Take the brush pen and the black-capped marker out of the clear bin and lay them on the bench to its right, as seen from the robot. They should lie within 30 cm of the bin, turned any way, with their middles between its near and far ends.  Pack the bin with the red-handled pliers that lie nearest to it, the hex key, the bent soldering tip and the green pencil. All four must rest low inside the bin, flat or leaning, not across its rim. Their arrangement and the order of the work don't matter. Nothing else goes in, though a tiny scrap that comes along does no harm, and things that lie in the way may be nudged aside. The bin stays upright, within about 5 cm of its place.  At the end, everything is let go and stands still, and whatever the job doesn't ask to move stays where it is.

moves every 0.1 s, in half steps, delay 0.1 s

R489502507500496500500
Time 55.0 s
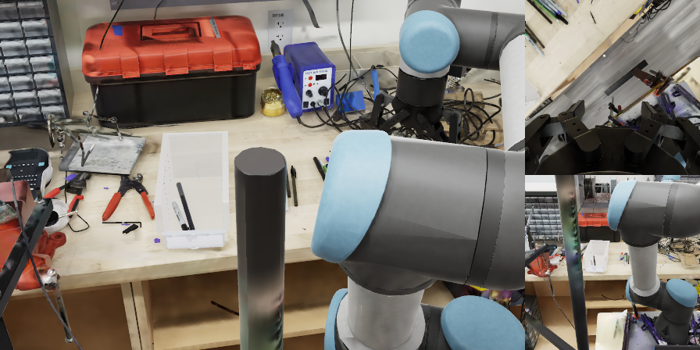C536 R563657474499600495584498446085

R476504513500494500500
R445510533500486500500
R421514546500480500500
R391520565502470500500
R378522573502468500500
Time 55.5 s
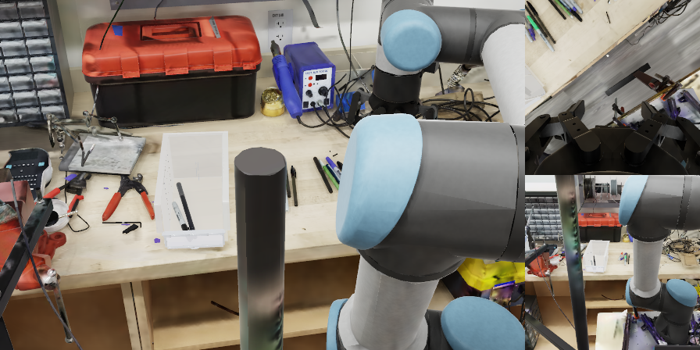C536 R547659484500600496591499460085

R369524578502466500500
R369524578500466500500
R367526576500464500500
R367526578500464500500
R369526578502466500500
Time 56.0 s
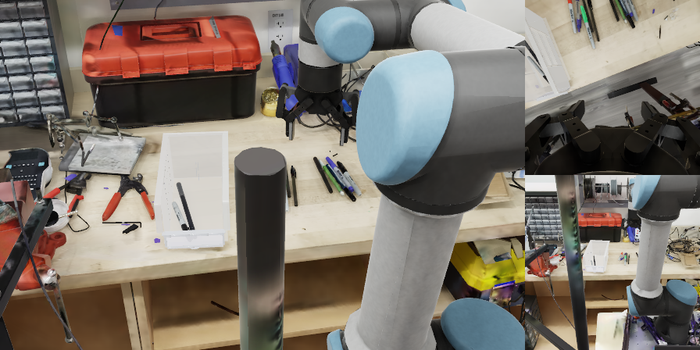C536 R520664500500600497599499484085

R369526578502466500500
R369526576502466500500
R369526576500464500500
R369526576500464500500
R369528576500464500500
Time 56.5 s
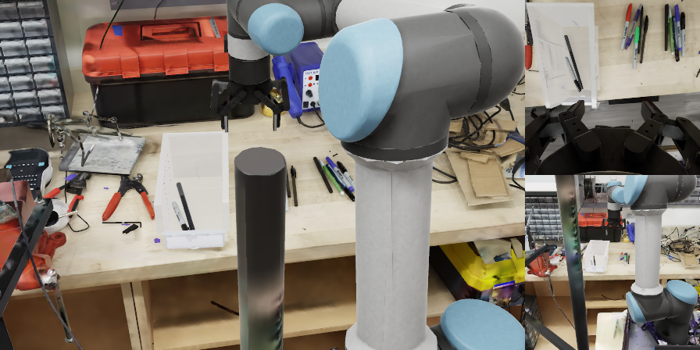C536 R487670520500600499599500514085

R369528576500466500500
R369528576500466500500
R382526567500468500500
R396524557500472500500
R431518537500480500500
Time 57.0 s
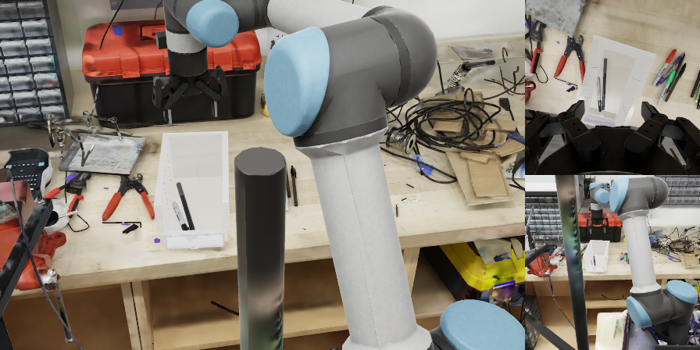C536 R462674536500600500593500536085

R453514524498486500500
R481510508498494500500
R490508501
R499506496
R499504496
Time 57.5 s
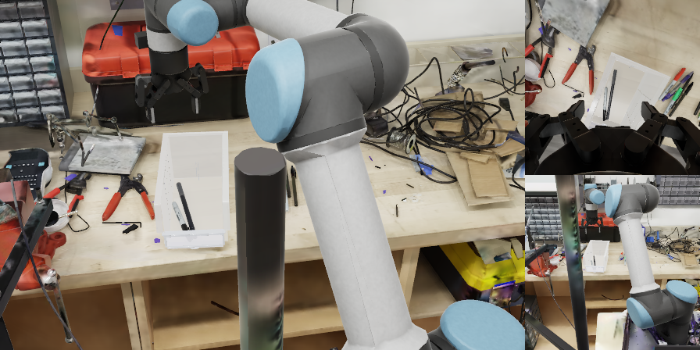C536 R456675539500600500591500541085

R499504496
R500504498
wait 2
R502510498504494501460
R502516498508488503460
R506532499517472508460
R508542499523460513468
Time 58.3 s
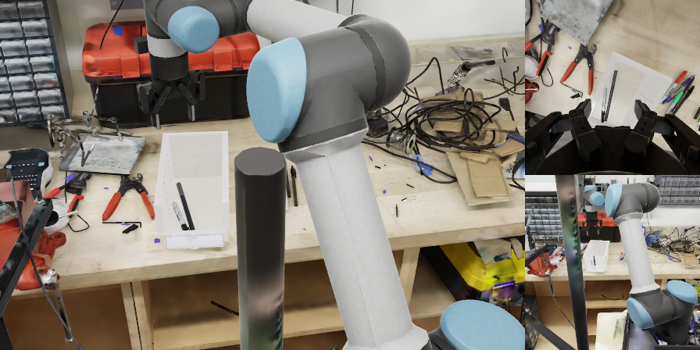C536 R457680538496600506586500551045

R512562500531442524484
R514572500536432531494
R514584500532438532500
R510586501525450527500
R506586503514474518500
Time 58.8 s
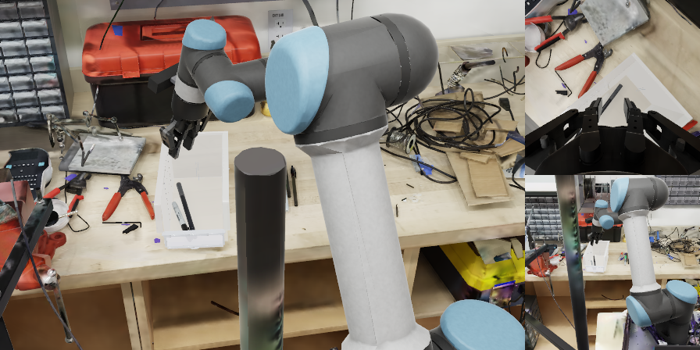C536 R458698538471594520557500582034

R504588502507488509500
R502568502
R502550502
R502522502
R504510502
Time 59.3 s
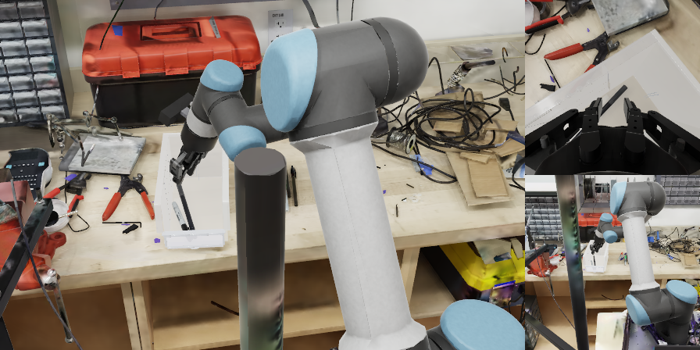C536 R458712538466592521552500585034

hold
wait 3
R502510502502502502500
R500520502
R500534502503514506500
R498540502505522509500
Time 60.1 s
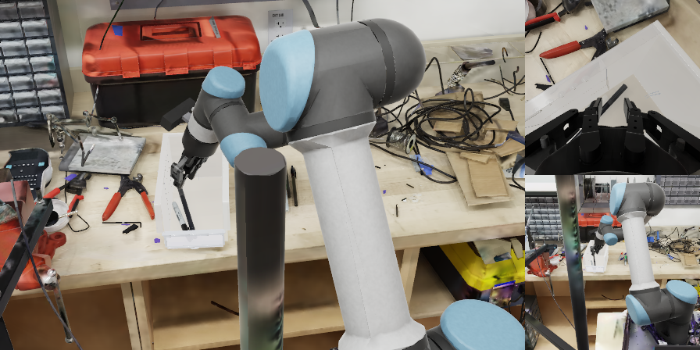C536 R458715538465591522554500584034

R498536500505522509500
R496528498505512505500
R496520498504506502500
R496518498
R496512498
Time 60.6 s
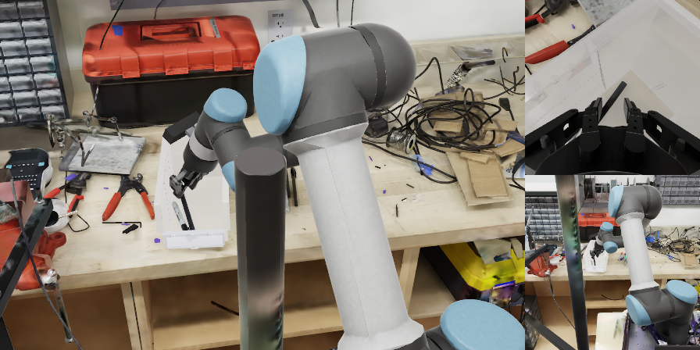C536 R458721538464588530563500577034

R498510498
R501506496500508500500
R503504494500514500500
R505500493500518500488
R505498495500518500488
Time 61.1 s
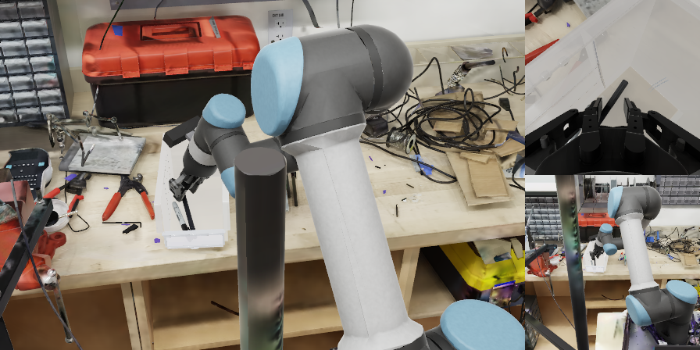C536 R459723538466589532569500573032

R502496496500510500490
R498496498
R498496498500500500478
R498496498500500500478
R498496498500500500481
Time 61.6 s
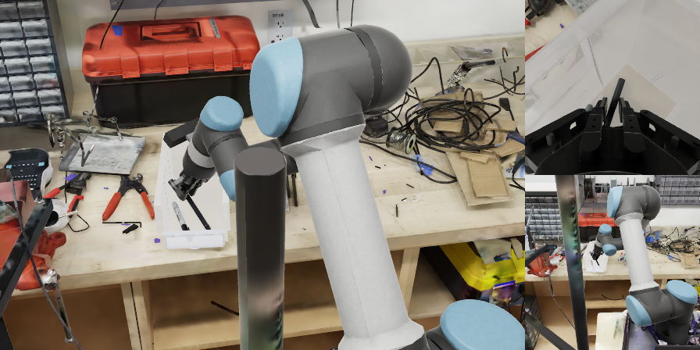C536 R459722537468589533572500569012

R498492498500500500488
R496492499502500500488
R498492500502500500488
R498494500
R498496498
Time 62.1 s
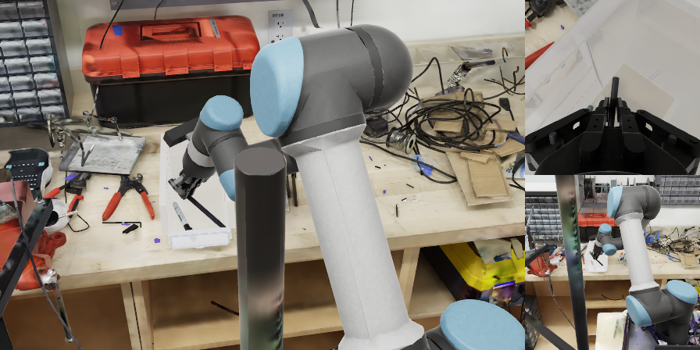C536 R459722537468588534572500569011

R498496500
R498496500
R498496500
R498496500
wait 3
R500484500
R500470500
R500434500
R500406502
R500378502
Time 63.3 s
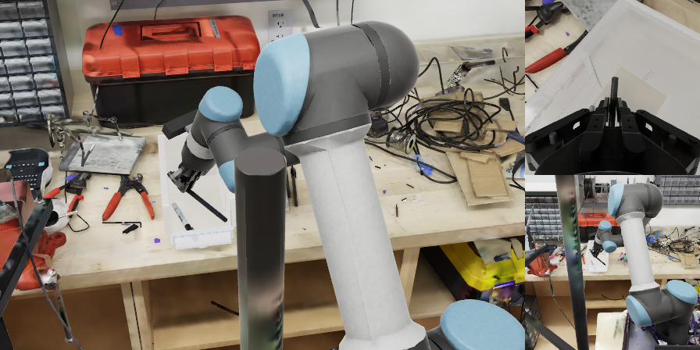C536 R459712537468588534572500569011

R500372502
R508378499500496500490
R517390496500492500490
R552426487500480500490
R583454479500470500490
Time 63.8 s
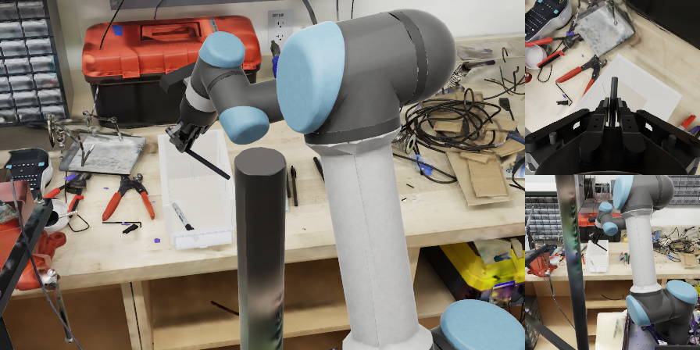C536 R465686535465589531566500575011

R621484469500458500490
R636494463500452500490
R645502458500448502490
R645504458500448502490
R624532464500456500490
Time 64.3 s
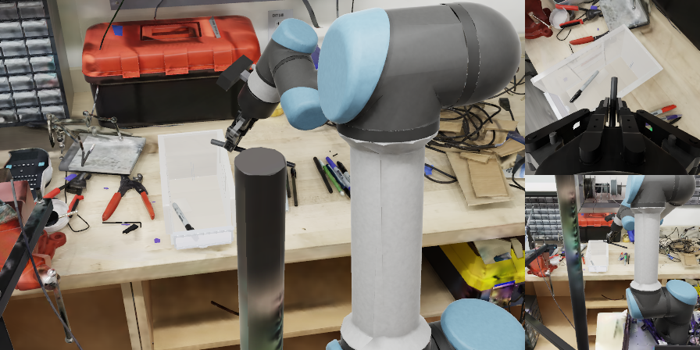C536 R492684527456588517536500593011

R603558471500464500490
R563604482500478500490
R540628489498488500490
R517638494
R512626498498498500490
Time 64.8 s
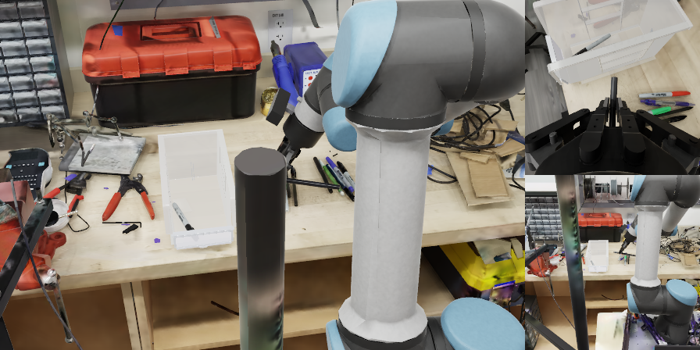C536 R506706522454588509519500598011

R506598499
R504576499
R502544498
R502530498
R502514498498500500515
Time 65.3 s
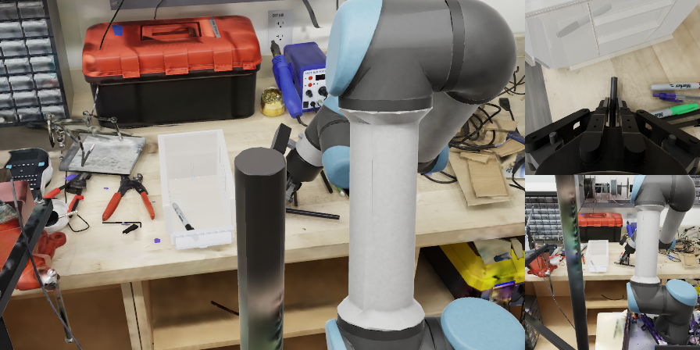C536 R507720522454588509518499598011

R502512498498500500515
R502508500498500500515
R502506500
R502504500
R502504500
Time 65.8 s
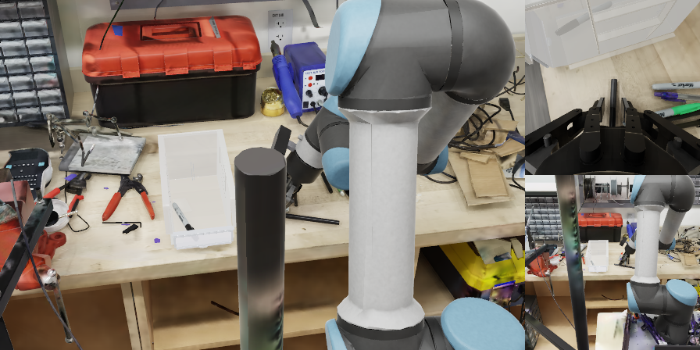C536 R507721522454589508518500598026

R502504500
hold
hold
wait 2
R500486500
R500472500
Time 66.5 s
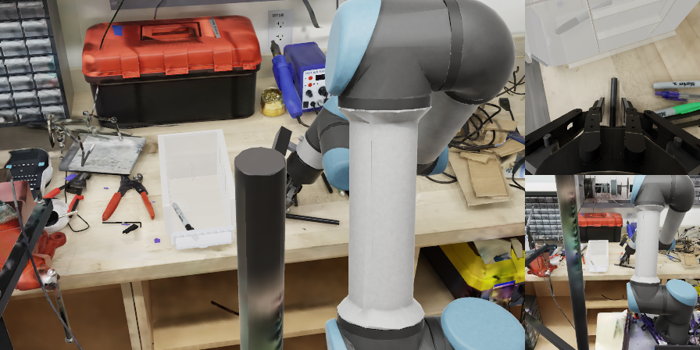C536 R507721522454589508518501598026

R492432501502502500508
R484404500502504500508
R458376497500510498506
R436370494501514496500
R405378490501520496500
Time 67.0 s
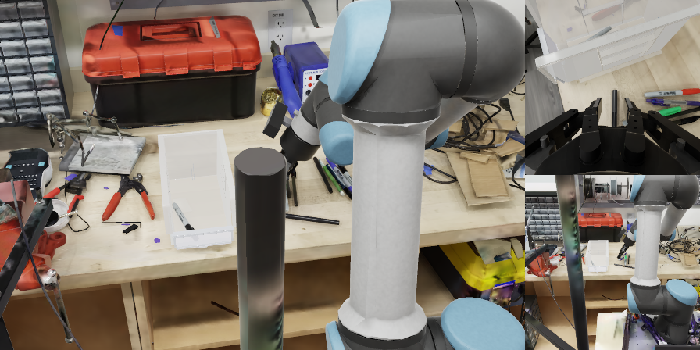C536 R501701521456589510524501597034

R389394488501524496500
R369430485499528494500
R357454484497532492500
R365480485497530494500
R379490484499526496500
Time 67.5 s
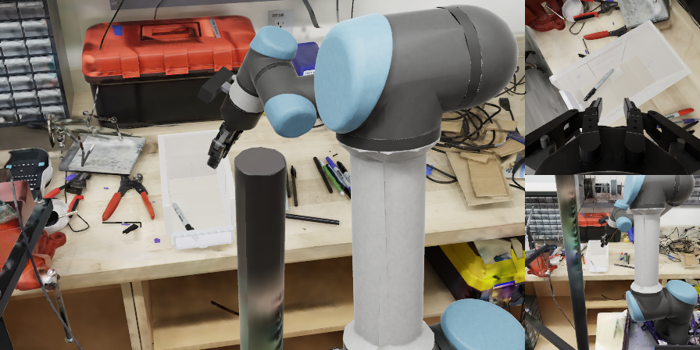C536 R472686518464591518545501589034

R419498489501518496500
R442498493500512498500
R476498497
R486498498
hold
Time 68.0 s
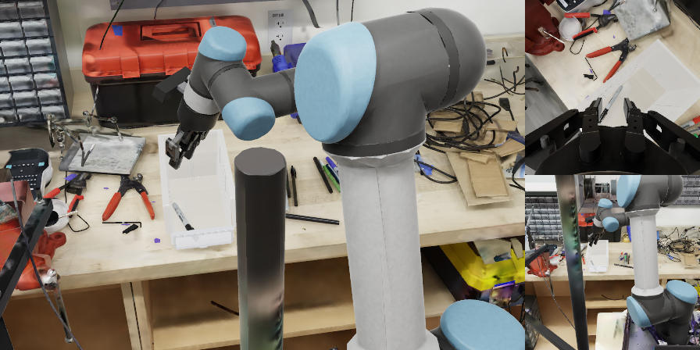C536 R461686517467592520553500585034

hold
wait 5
R502512500500496500500
R504526501500492500500
R506560499500486500500
R508586499500484500500
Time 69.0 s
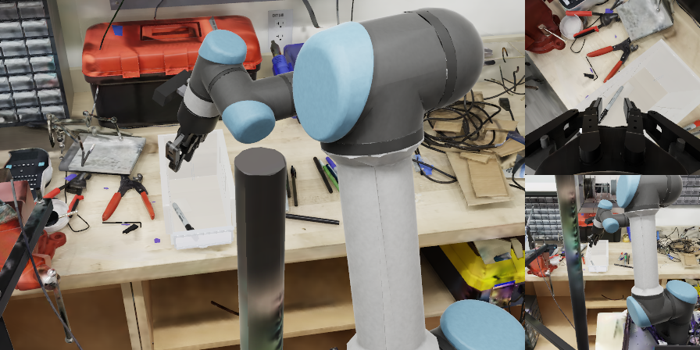C536 R461692517465592519547500588034

R506606499500488500500
R504608501
R502584500500500502500
R502560498
R504528499
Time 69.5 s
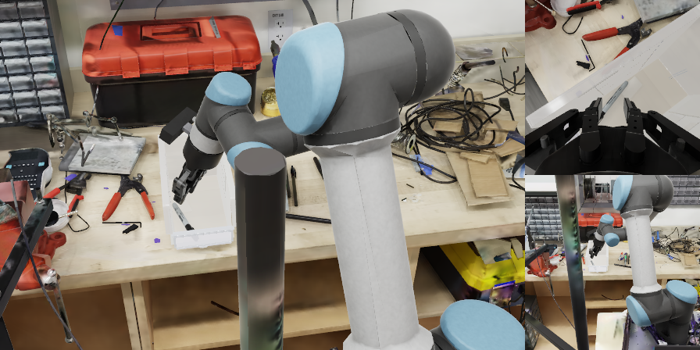C536 R461709517464591518544499590034

R504516499
R504506499
R502506498
R502504498
hold
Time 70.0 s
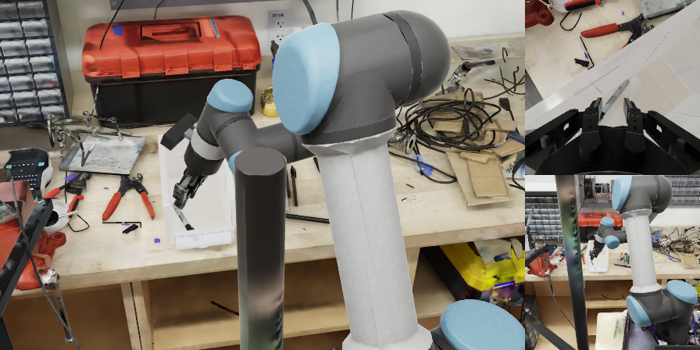C536 R461711517464591518544500590034

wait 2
R502512500
R502522500
R498536502500510502500
R496542501501520504500
R496538499501522504500
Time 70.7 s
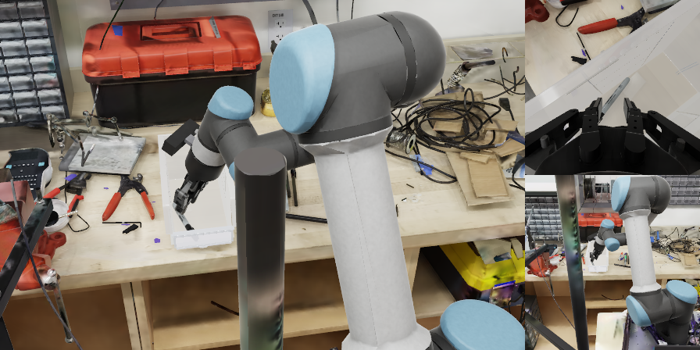C536 R461717517464591521551500586034

R498530498502514502500
R496520498502508502500
R496520499
R496514498
R498510498
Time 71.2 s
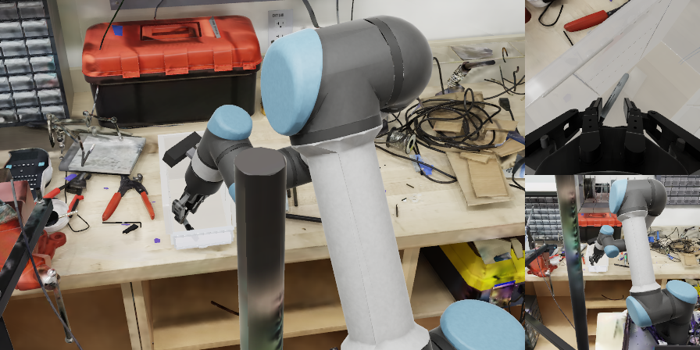C536 R461722517464590524556500583034

R504504499495500493500
R508502499490500485500
R516502500482502471500
R522498501477502463500
R524498501475506460500
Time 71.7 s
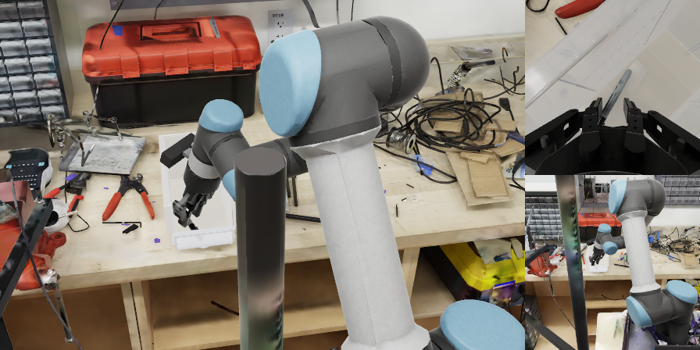C536 R464723517478597514557501582034

R522498501474508464500
R516500500481512473500
R512500502484510480500
R504500501493506489500
R500498502497502496500
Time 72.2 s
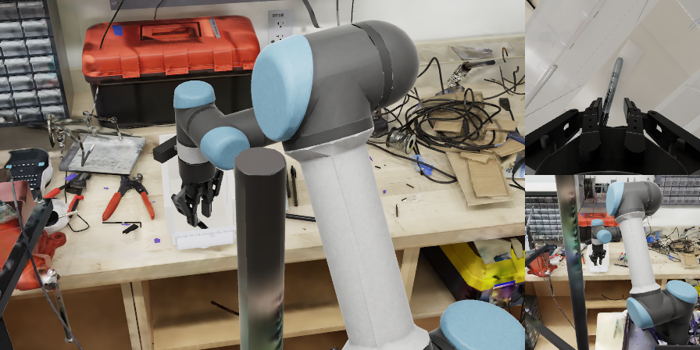C536 R468723517500600499563501578034

R496498499500500500466
R496498499500500500466
R496498501502500500470
R498498502502500500485
R498498502500500500489
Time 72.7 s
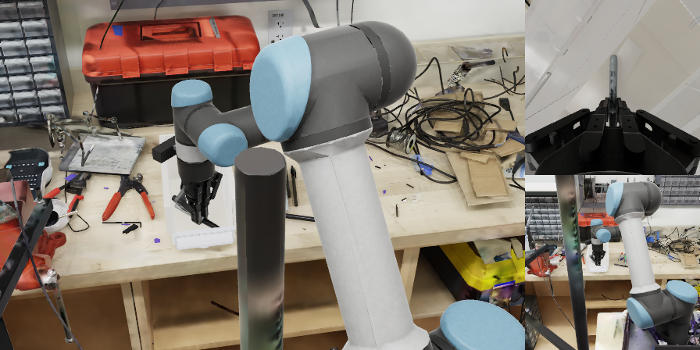C536 R468723517500600500563501578011

R498498500500500500489
R498498500500500500489
hold
hold
R500484500
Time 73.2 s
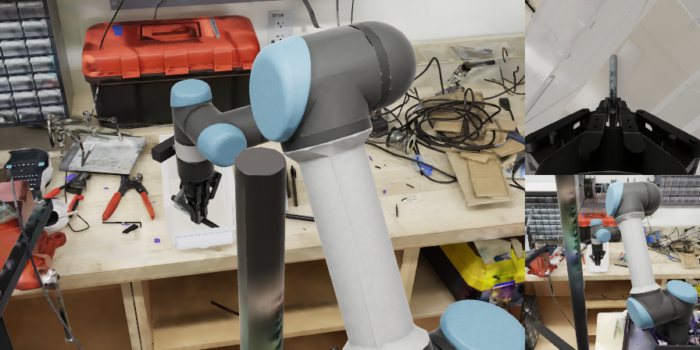C536 R468723517500600499563501578011

R500468500
R500426500
R500396502
R500368502
R500362502
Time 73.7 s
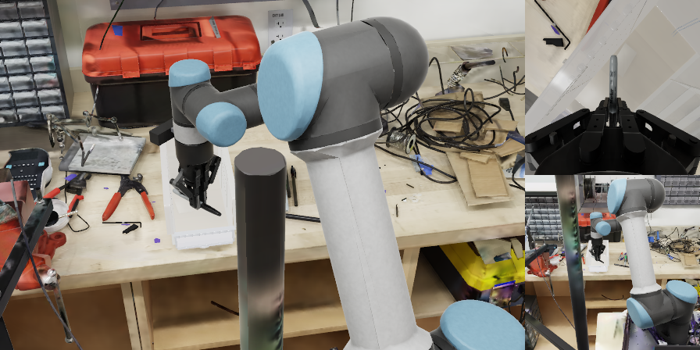C536 R468704517500600499563501578011

R512370500502496500490
R526386499502494500490
R571426493500486500490
R606458490500478500490
R641486484500470500490
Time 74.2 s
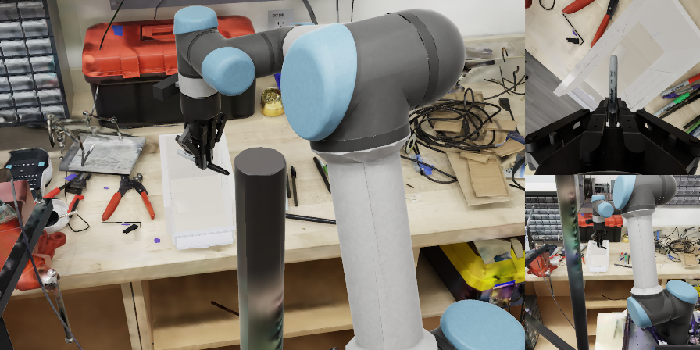C536 R482686515500600499554501584011

R651492483502468500490
R643520482502472500490
R627542484502476500490
R586592491500484500490
R557624495500488500490
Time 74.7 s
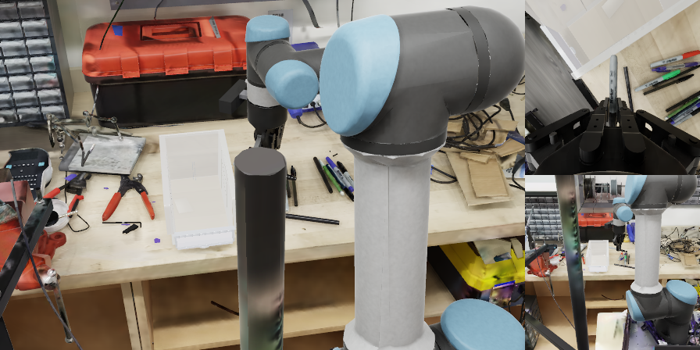C536 R508693512500600500537500593011

R527640497
R519630496
R508602499
R506582499
R502548500
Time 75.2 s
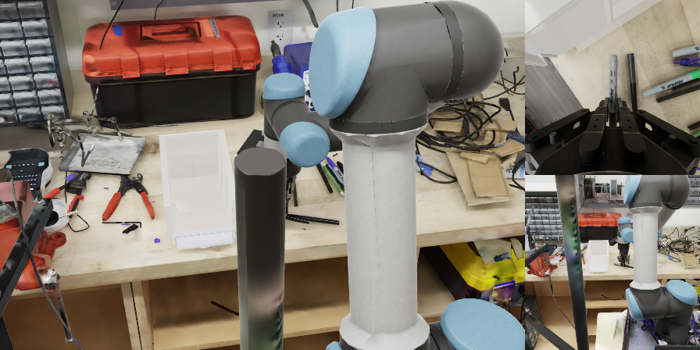C536 R512720512500600500535500594011

R504530499
R502512498500500500514
R502508498500500500513
R502504500500500500513
R502504498
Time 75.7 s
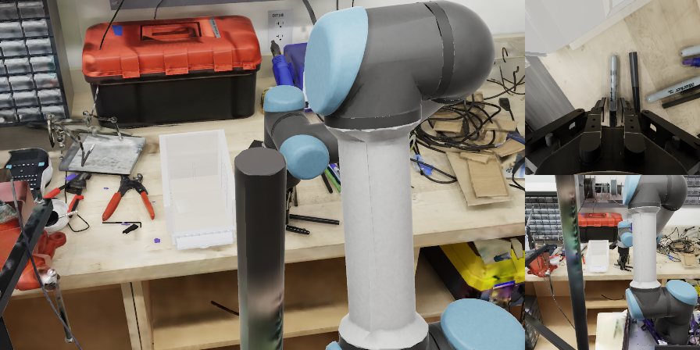C536 R512723511500600500535500594024

hold
hold
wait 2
R502484500
R500468500
R509446509500514500493
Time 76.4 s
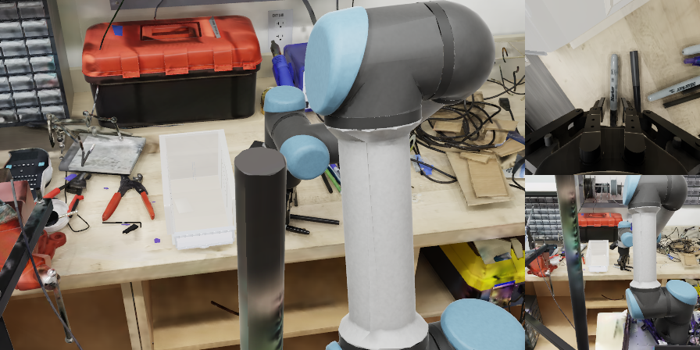C536 R512722511500600500535500594024

R518434516500530500493
R540448531500562500495
R555468541500582500500
R566490551502600500500
R568498553502602500500
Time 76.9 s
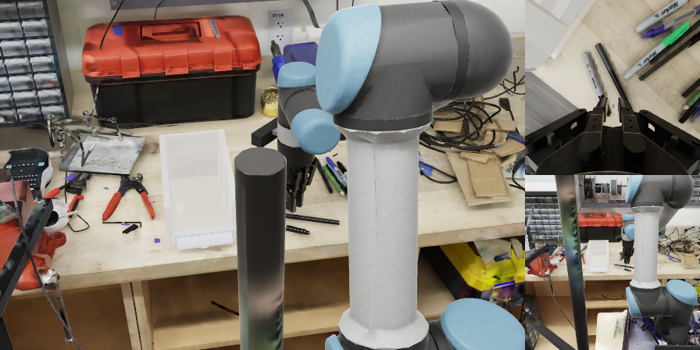C536 R523713519500600499580500560017

R568504553502606500500
R568504553500604500500
R568504553500604500500
R570504553500604500500
R562504548500594500500
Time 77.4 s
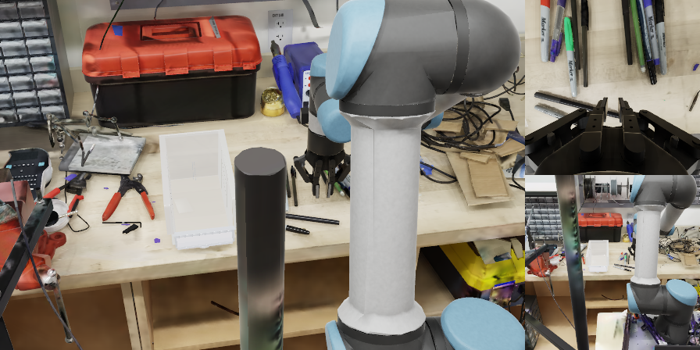C536 R537715529500600499599500489017

R553504541500582500500
R537502529500556500500
R524500519502538500500
R511498509502516500500
R503498504500506500500
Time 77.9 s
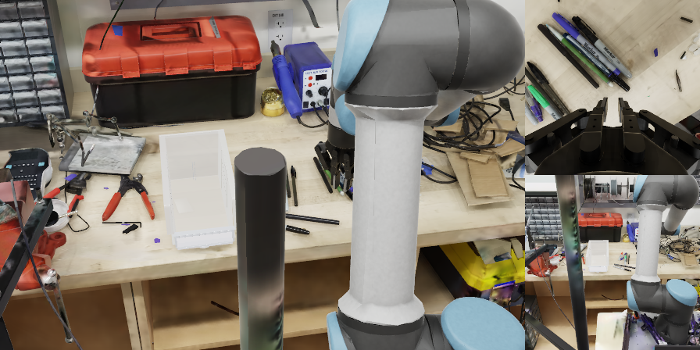C536 R545715535500600500585500447017

hold
hold
hold
hold
R500512502
R500526502
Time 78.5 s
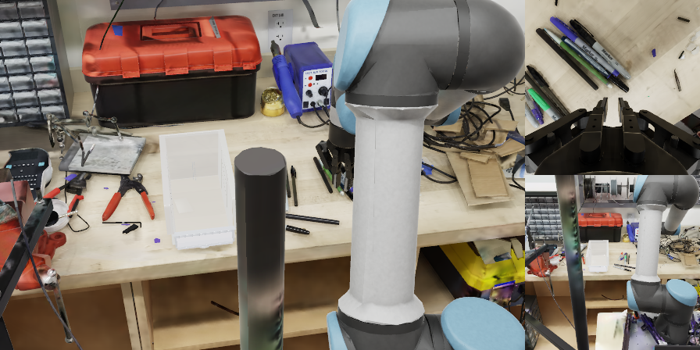C536 R545716536500600500585500448017

R500540500
R500544498500502500500
R498534498
R498522498
R501510506500498500500
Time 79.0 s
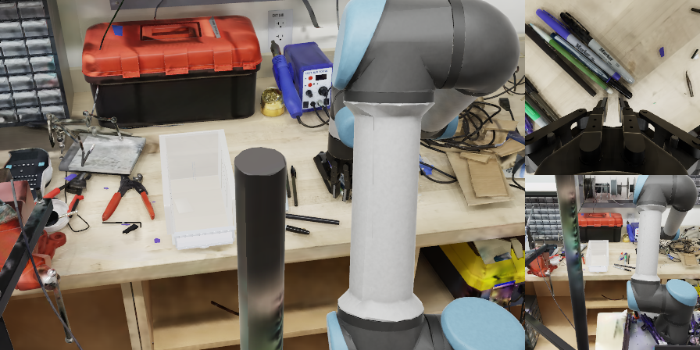C536 R545723536500600500585500447017

R502506514500494500500
R502502516500482500500
R502500512500470500500
R499500510500444500500
R497500510500422500500
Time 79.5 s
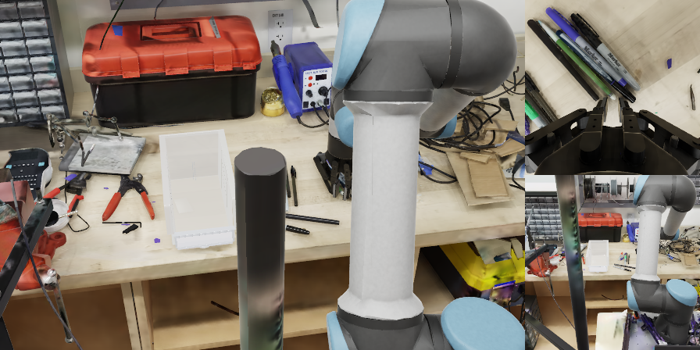C536 R546724539500600500595500470017

R495500509500412500500
R493500507500416500500
R493500505500440500500
R494500503500458500500
R496500501500482500500
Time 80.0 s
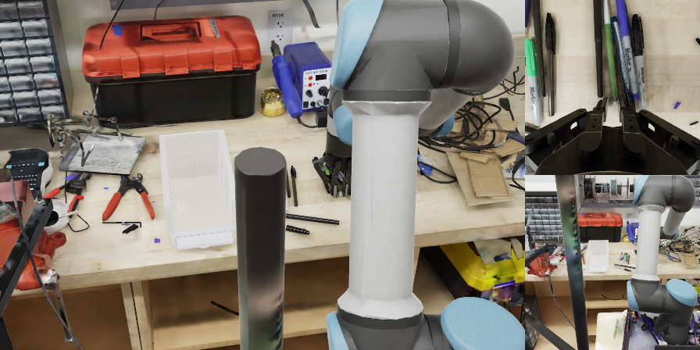C536 R545724540500600500598500519017

R496500501500492500500
hold
hold
R498500500500500500483
R498500500500500500483
